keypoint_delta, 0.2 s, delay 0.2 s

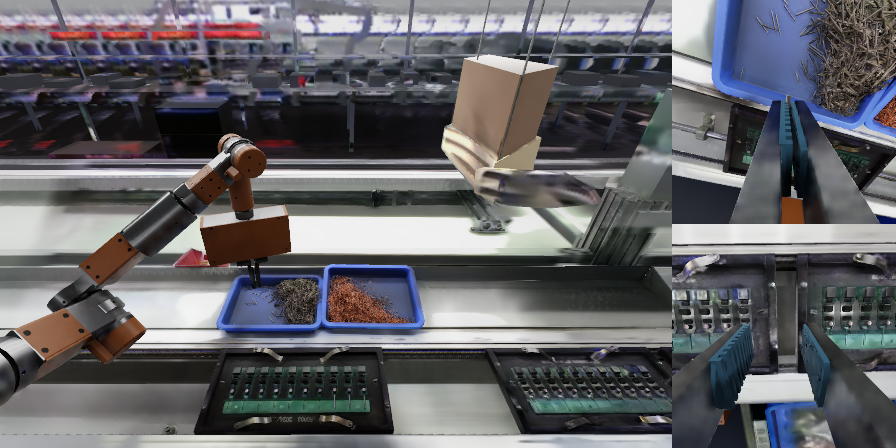R 680 496 347, 0 96 26, 100 0 1, 33. L -173 462 516, -1 100 0, 95 1 30, 1. Base. Camera 608, 0 53 85, 100 0 0

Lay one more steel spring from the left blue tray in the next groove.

R500500500495500500504500500 L522473470498501496505501504 B500500500
